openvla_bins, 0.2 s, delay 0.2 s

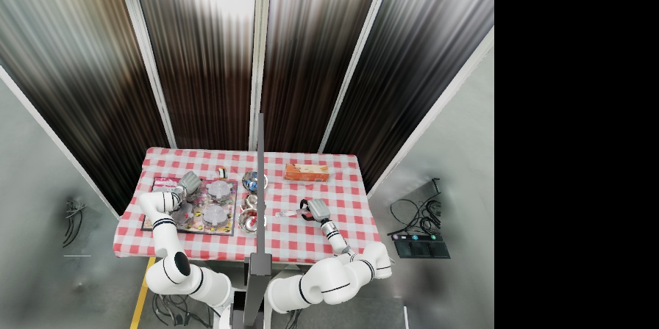R 258 222 1396, -75 26 61, -19 -96 19, 24, tips -22 99 110, -39 120 136, -35 88 77, -47 85 61, -66 89 51. L -280 119 1465, -16 43 89, 65 -63 42, 97, tips 9 74 136, 22 157 141, 29 86 94, 42 85 73, 60 88 60. Camera 1352, 2 -56 -83

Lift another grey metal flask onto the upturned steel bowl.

128 128 128 128 128 128 0 128 128 128 128 128 128 128 128 128 128 128 128 128 128 128 128 128 128 128 128 128 165 128 131 126 128 126 128 128 128 128 128 128 128 128 128 128
